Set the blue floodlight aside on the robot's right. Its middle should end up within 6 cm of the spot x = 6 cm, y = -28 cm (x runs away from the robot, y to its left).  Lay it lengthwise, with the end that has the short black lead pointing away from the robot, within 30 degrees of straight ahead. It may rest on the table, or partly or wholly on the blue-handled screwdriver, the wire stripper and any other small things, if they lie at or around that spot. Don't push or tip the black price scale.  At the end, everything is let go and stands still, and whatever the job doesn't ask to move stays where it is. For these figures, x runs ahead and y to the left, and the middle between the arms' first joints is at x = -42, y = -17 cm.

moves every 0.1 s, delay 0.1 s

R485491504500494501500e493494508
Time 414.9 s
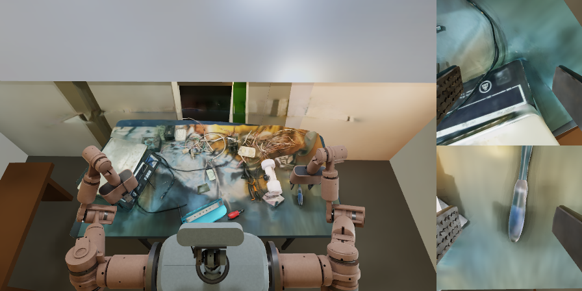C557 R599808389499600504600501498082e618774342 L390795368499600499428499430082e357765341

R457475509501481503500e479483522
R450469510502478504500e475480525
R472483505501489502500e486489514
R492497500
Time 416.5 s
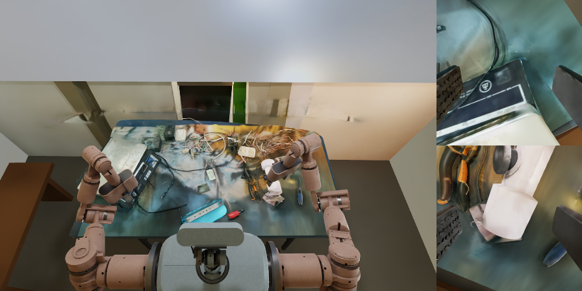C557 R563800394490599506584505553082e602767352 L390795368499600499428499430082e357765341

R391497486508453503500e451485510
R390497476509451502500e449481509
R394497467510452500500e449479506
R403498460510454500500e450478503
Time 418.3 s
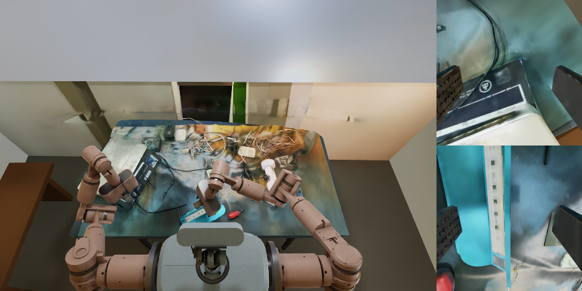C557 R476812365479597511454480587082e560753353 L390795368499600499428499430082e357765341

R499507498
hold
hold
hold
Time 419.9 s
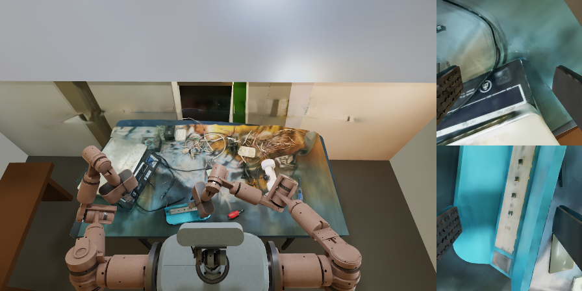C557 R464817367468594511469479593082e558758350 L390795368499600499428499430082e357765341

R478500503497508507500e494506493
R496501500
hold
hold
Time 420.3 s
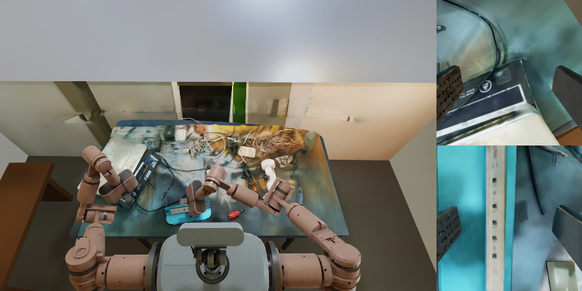C557 R455817369460591511482480596082e554761346 L390795368499600499428499430082e357765341

hold
R500500500500500500460
R500500500500500500460
R500500500500500500460
R500500500500500500460
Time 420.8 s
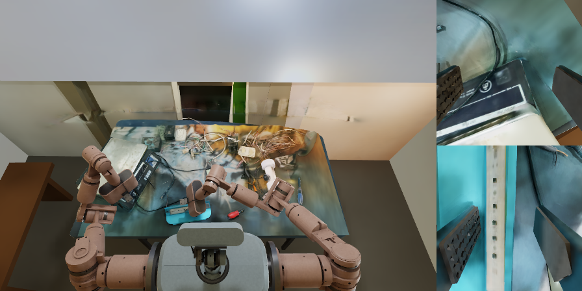C557 R455817369460591511482480596039e554761346 L390795368499600499428499430082e357765341

R500500500500500500470
R500500500500500500487
hold
hold
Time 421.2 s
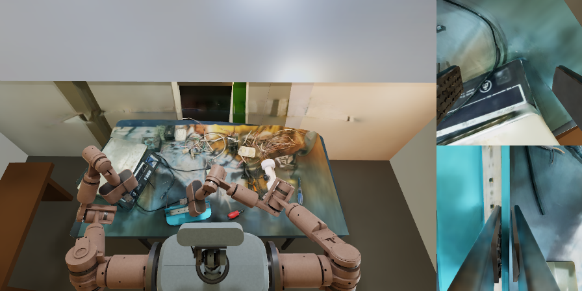C557 R455817369460591511482480596006e554761346 L390795368499600499428499430082e357765341

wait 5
R500494500
R500488500
R500485500
R499484500
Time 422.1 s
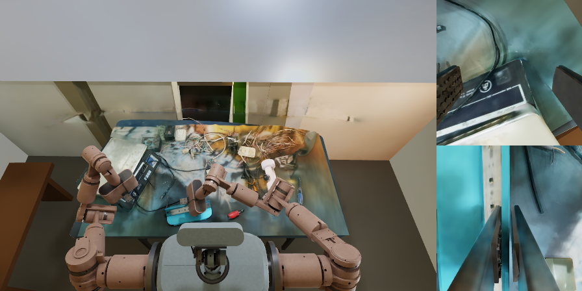C557 R456815369460591511482480596006e554760347 L390795368499600499428499430082e357765341

R499484500
R499490501e502488508
R499490501e503486509
R501487501
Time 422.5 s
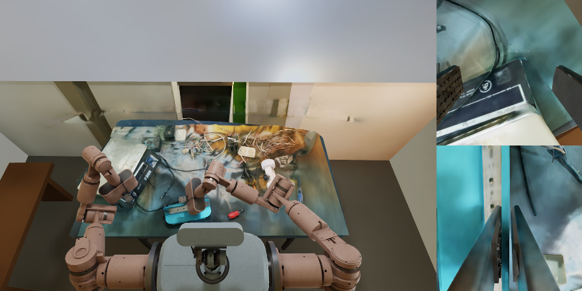C557 R455809368460591511482481596006e554756349 L390795368499600499428499430082e357765341

R500485501
R500485501
R500485501
R499489500
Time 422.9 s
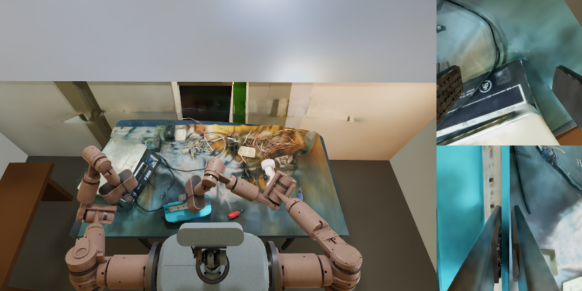C557 R456804369460591511482480596006e554752351 L390795368499600499428499430082e357765341

R499495500e502491505
Re503493505
hold
hold
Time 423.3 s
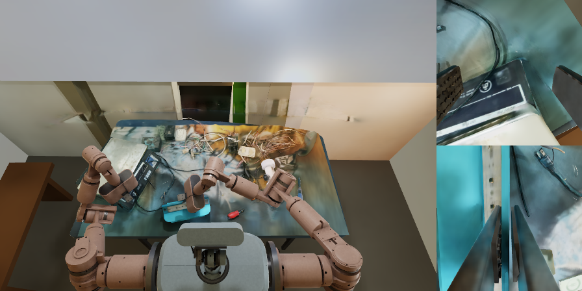C557 R455801368460591511481480596006e554750352 L390795368499600499428499430082e357765341

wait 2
R502501501500501500496e501500500
R508503506500505499496e503502500
R517506513500511497496e504505500
R525508519500516496496e506507500
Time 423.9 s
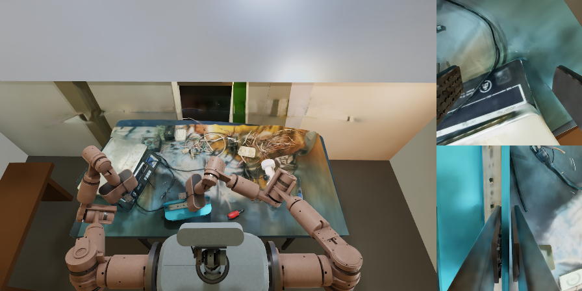C557 R457802370462591513487481597006e554750352 L390795368499600499428499430082e357765341

R532509524500520496496e508509500
R540510527501524495496e510511499
R545509529502528495496e510512499
R550508530502531496496e512513498
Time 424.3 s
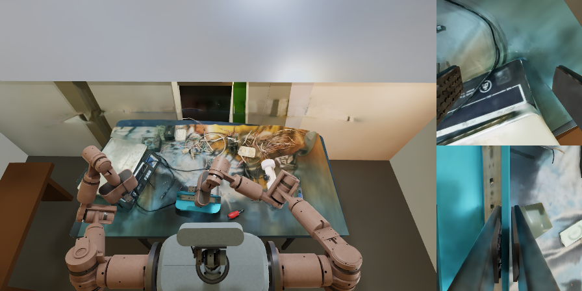C557 R472806381474593525518480596006e558754352 L390795368499600499428499430082e357765341

R554506530503533497496e513515498
R556505528504534498496e513515497
R557503525505534498496e513514497
R557501521506533499496e513513497
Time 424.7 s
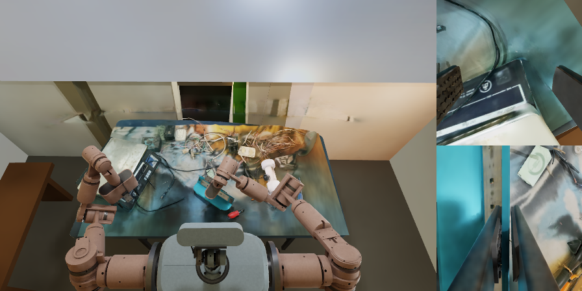C557 R494808393493592538562474574006e562760351 L390795368499600499428499430082e357765341

R554500516506532500496e513513497
R551499512506530500496e511511497
R545498509506526501496e510510497
R536498506505521501496e509509497
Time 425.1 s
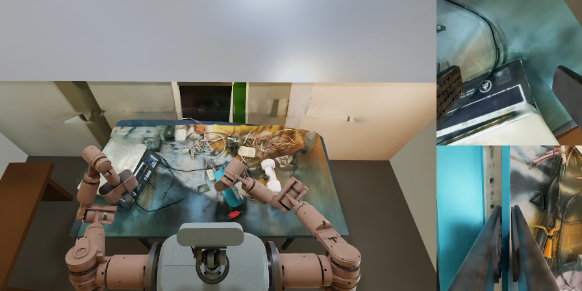C557 R516807400513589545589470535006e567764350 L390795368499600499428499430082e357765341

R527499503504516501496e506506498
R516500501502509500496e504504498
R506500501501503500496e501501499
hold
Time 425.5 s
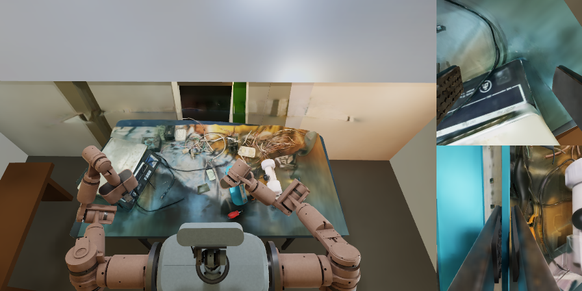C557 R526807401521587546594469516006e569767349 L390795368499600499428499430082e357765341

hold
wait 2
R500503500
R500505500
R500506500
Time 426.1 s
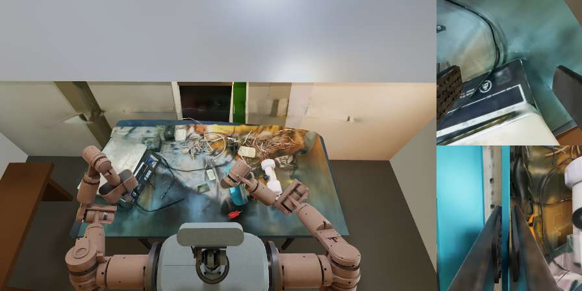C557 R526807401521587546594470515006e569767349 L390795368499600499428499430082e357765341

R500506500
R500505499
R500505499
R500504500e503497503
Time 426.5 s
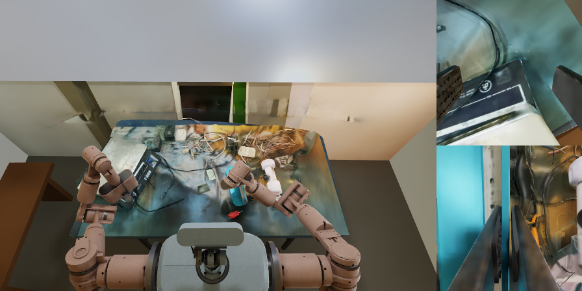C557 R526809401520587546594470515006e570768348 L390795368499600499428499430082e357765341

R500503500e504496504
R501503501
R500503501
R500503500
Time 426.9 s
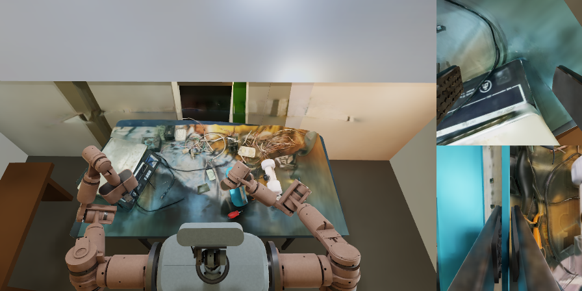C557 R526811401521586546594470515006e571768349 L390795368499600499428499430082e357765341

R500502500
R500502500
R500503500
R500503500
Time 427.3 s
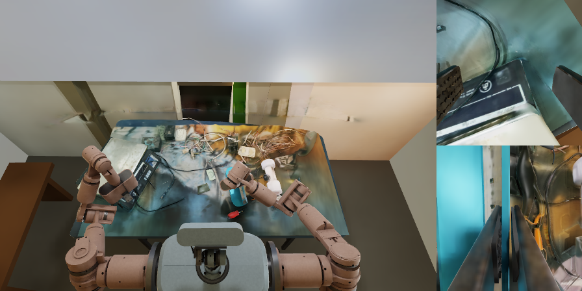C557 R526812401521586546594470515006e571768349 L390795368499600499428499430082e357765341

R500503500
R500502500e503496503
R500503499e503496504
R500502500
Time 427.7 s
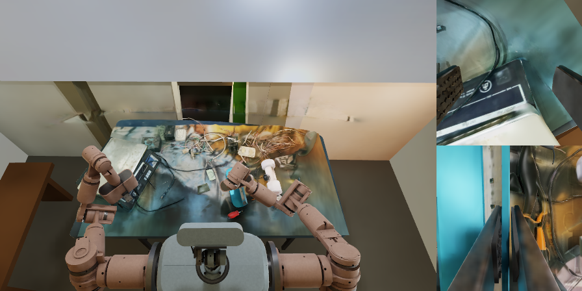C557 R526813401521587546594470515006e572768349 L390795368499600499428499430082e357765341

R500502501
R500502500
hold
hold
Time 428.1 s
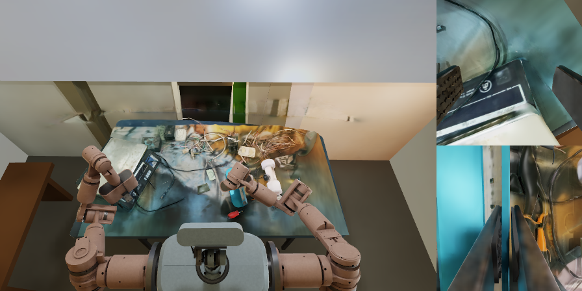C557 R526814401521586546594470515006e572768349 L390795368499600499428499430082e357765341

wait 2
R500500500500500500540
R500500500500500500540
R499497499500500500540
R499496498500500500539
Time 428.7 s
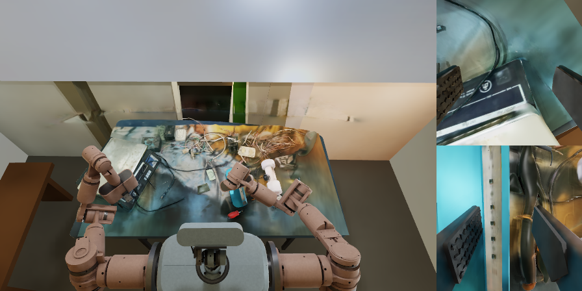C557 R526814401521586546594470515051e572768349 L390795368499600499428499430082e357765341

R498492496500500500525
R497488494500500500506
R496487494
R496487494
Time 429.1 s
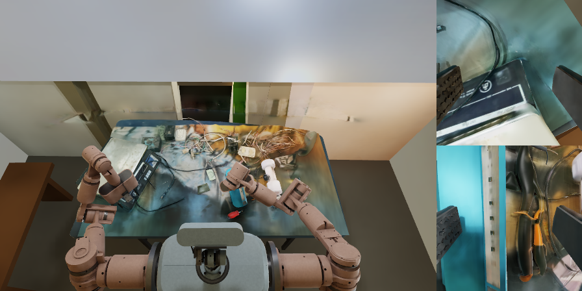C557 R526811399521586546594469515082e571766350 L390795368499600499428499430082e357765341

R496487494e497490506
R497490495e499491506
R498490496
R497488494
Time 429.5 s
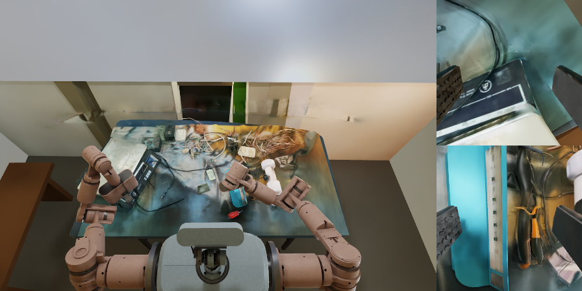C557 R525806397521586545594469514082e570763351 L390795368499600499428499430082e357765341

R496487494
R496487494
R496487494
R496490495
